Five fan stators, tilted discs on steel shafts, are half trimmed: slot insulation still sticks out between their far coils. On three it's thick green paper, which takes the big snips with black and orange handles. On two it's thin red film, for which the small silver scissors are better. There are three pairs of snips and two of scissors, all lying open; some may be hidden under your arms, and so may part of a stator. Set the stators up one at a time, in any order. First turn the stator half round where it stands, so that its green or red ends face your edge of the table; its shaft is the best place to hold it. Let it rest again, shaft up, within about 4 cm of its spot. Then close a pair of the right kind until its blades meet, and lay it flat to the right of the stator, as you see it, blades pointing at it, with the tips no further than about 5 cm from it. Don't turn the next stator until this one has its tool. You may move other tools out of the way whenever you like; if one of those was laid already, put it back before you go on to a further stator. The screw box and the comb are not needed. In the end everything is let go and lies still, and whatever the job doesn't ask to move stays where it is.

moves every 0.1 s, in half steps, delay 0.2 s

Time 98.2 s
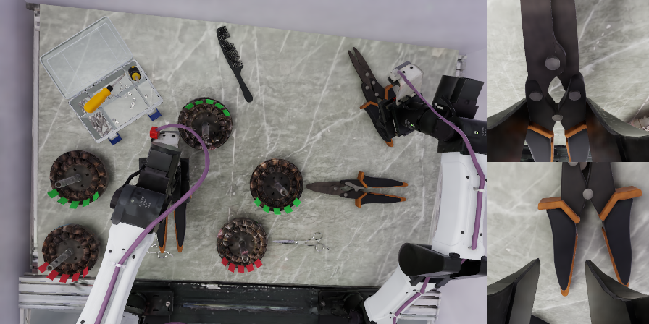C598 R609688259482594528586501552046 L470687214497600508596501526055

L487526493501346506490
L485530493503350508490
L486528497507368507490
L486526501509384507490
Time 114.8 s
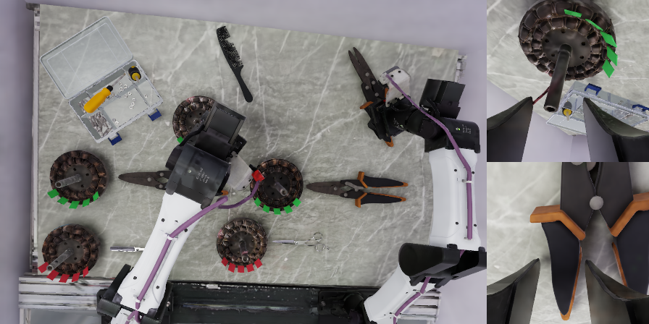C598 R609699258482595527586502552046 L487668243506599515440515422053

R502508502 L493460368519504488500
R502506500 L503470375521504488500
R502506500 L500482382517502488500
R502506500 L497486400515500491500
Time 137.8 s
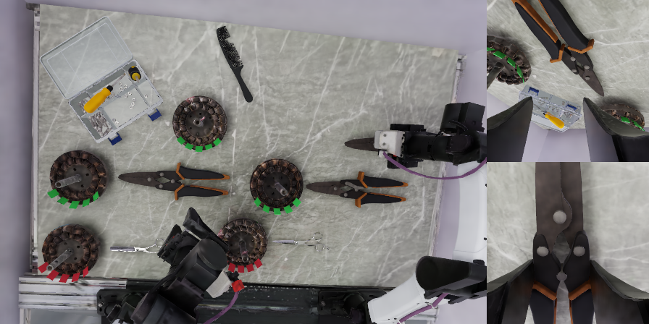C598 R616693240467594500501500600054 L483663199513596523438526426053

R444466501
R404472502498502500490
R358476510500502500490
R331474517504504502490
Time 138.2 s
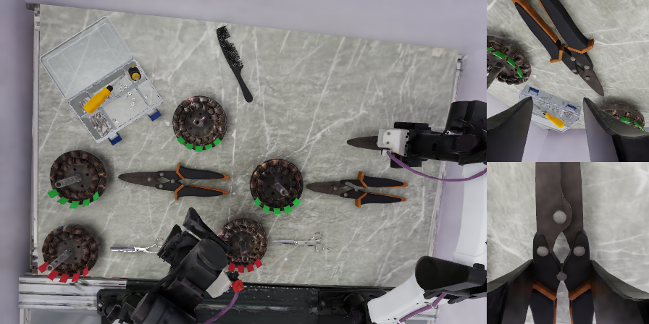C598 R613690241467595500501501600054 L483663199513596523438526426053

R323480521506508501490
R329488523506512503490
R335496524506516503490
R340496526506516503490
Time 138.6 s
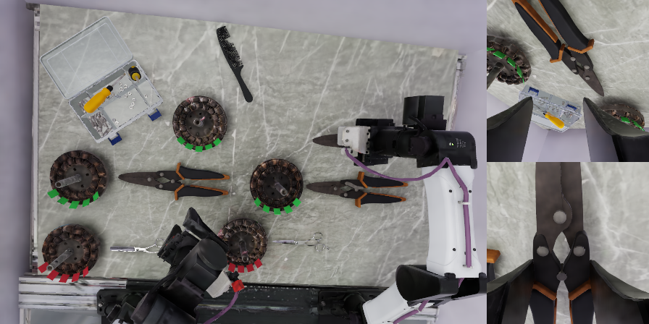C598 R585686244468595501498499600054 L483663199513596523438526426053

R346496531506516503490
R353500537508516501490
R374526531504514500490
R395548519496514498490
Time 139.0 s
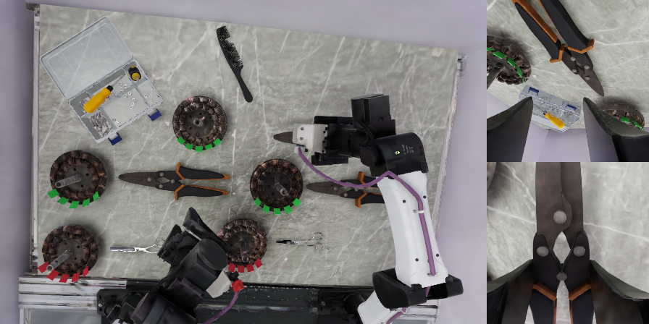C598 R559680247466594507502493600054 L483663199513596523438526426052

R423564513494512497490
R443564515496510496490
R469570511498508496490
R483574514500506498490
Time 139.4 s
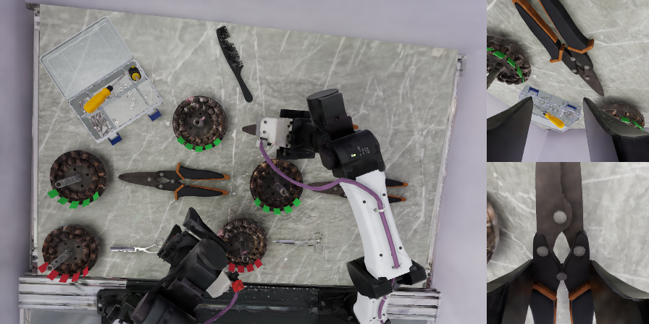C598 R544684248466594507505494600054 L483663199513596523438526426052

R489570515
R493562515
R492546519506502499490
R490544519506502501490
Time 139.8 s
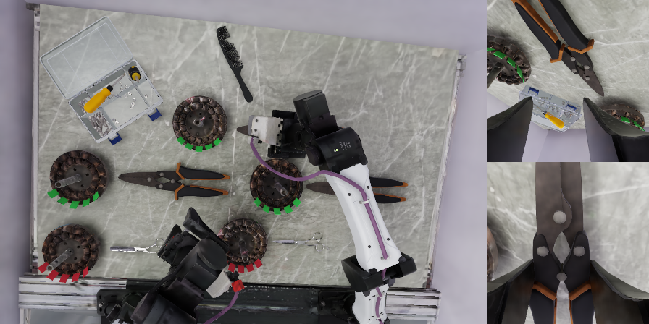C598 R543692247467594506508497600054 L483663199513596523438526426052

R491540515
R493536511
R493528511
R493524511
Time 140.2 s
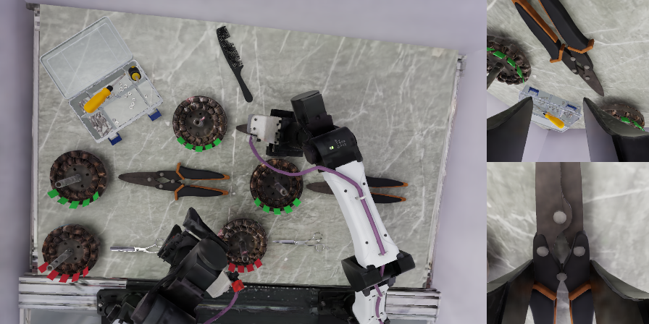C598 R543695248467594507508496600054 L483663199513596523438526426052

R493520509
R493520509
R493520509
R495518506
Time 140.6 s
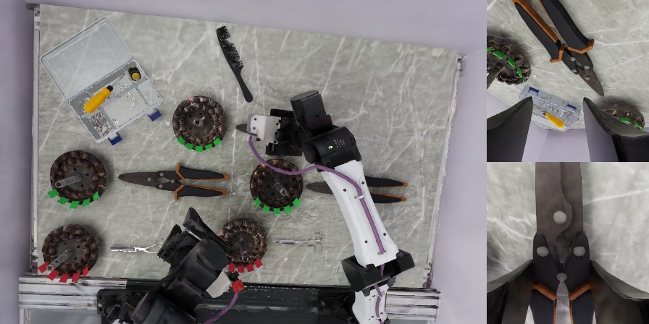C598 R543695249467594507508495600054 L483663199513596523438526426052

R496516502
R498516500
R498514498
R498510498
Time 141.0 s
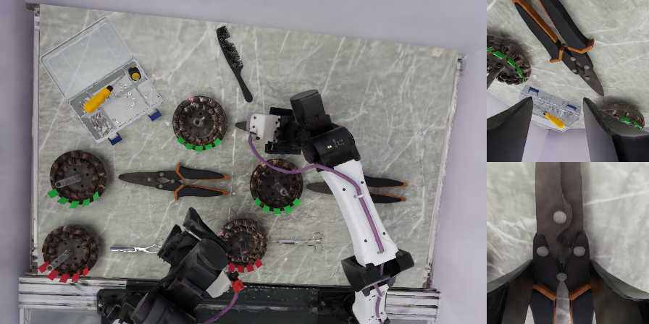C598 R542696250466594509509493599054 L483663199513596523438526426052

R498510498
R500510498
R502506498
hold
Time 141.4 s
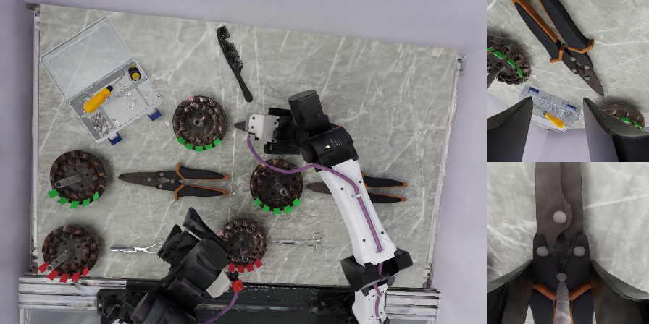C598 R542698249467594508508494599054 L483663199513596523438526426052

R500496500
R500496500
R500496500
R500496500
hold
R500496500
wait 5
R500496500502500500520
R500496500502500500520
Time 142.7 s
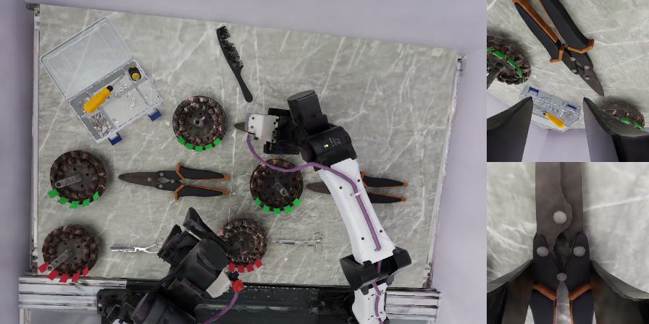C598 R542698249467594508508494599054 L483663199513596523438526426052

R500498500502500500519
R500498498
R500498496
R500494496
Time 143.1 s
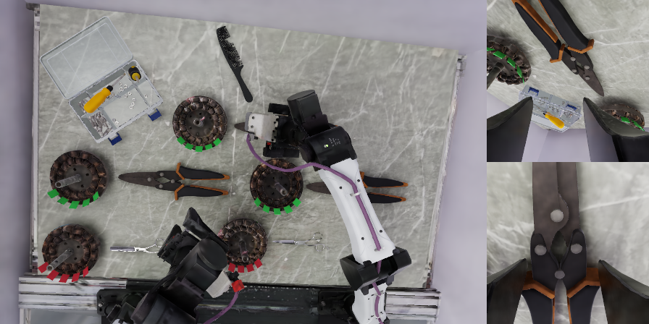C598 R542698250467594509509494599073 L483663199513596523438526426052

R500494498
R498496498
hold
hold
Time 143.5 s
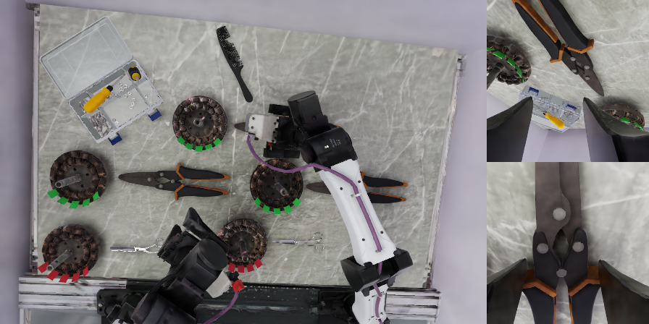C598 R542697250467594509509493599073 L483663199513596523438526426052

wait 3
R498486500
R494470501
R490444501502500502500
R486424499
R497434486500502500500
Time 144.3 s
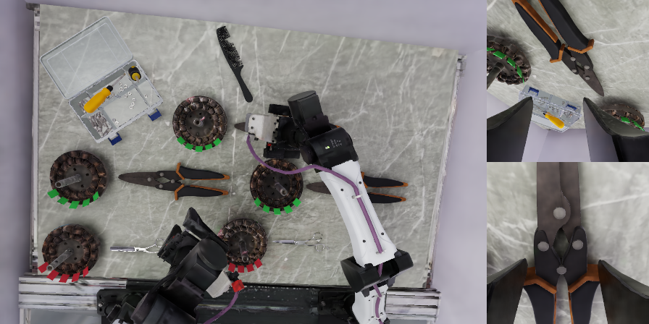C598 R541693251467594511508491599073 L483663199513596523438526426052

R508446475
R540470448491508491500
R564472432493512487500
R595474410498518482500
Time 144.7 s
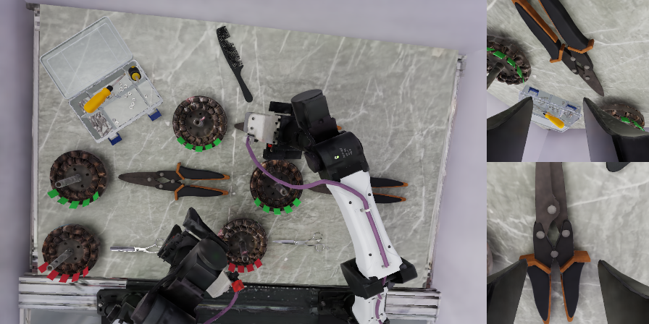C598 R540683249466593513509489599073 L483663199513596523438526426052

R611468412508522481500
R619480409514524481500
R623494417516526481500
R622512423516528479500
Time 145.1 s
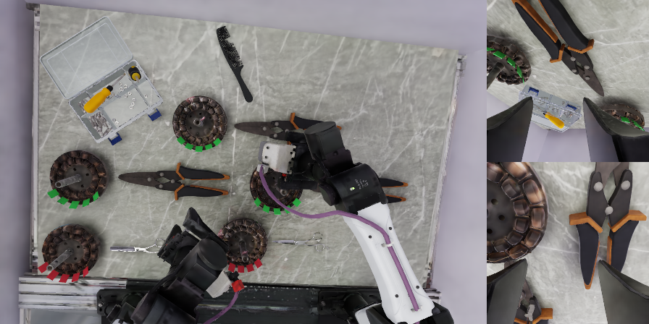C598 R554679228475596510513493599073 L483663199513596523438526426052

R614520426514526477500
R599520437512524479500
R588516444512522481500
R575514459511518485500
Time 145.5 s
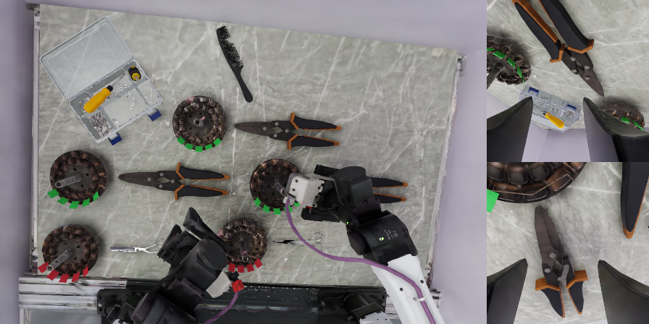C598 R572680210487598518523485596073 L483663199513596523438526426052

R565514466509516485500
R551512482505514488500
R539514489503512490500
R528512498501508492500
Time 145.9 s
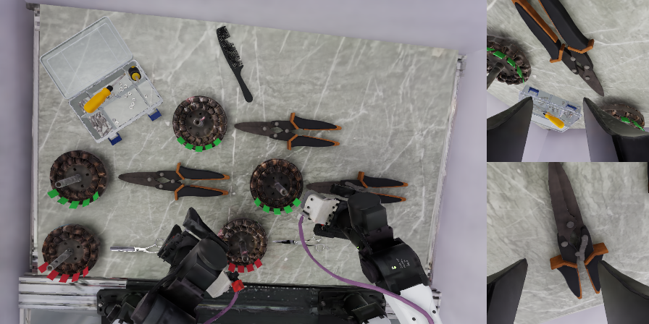C598 R579680203493597523527480594073 L483663199513596523438526426052

R522514502499508494500
R518510504498506496500
R517512507498506496500
R516512505498506496500
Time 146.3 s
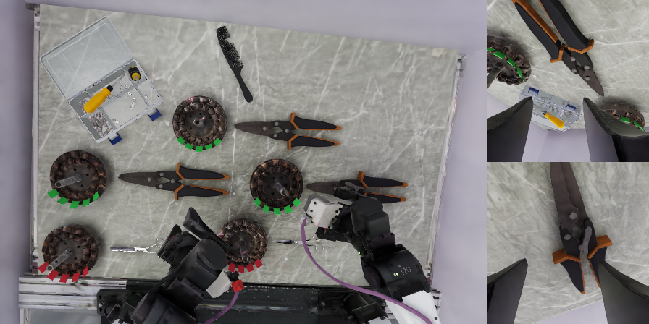C598 R580680202494597524528478593073 L483663199513596523438526426052

R516512505498506496500
R514512503498504496500
R510512501496504496500
R504512500
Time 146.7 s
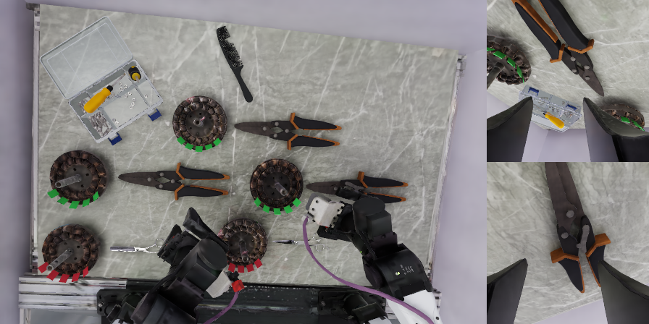C598 R581680203495597525530477593073 L483663199513596523438526426052

R502512498
R500506498
hold
hold
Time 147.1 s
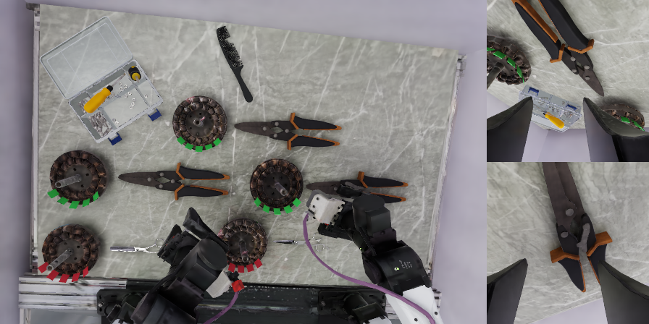C598 R582682203496597523531479593073 L483663199513596523438526426052

hold
hold
hold
hold
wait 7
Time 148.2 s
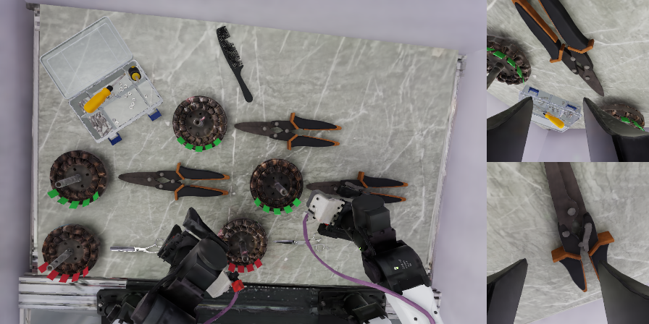C598 R582682203496597523531479593073 L483663199513596523438526426052

done
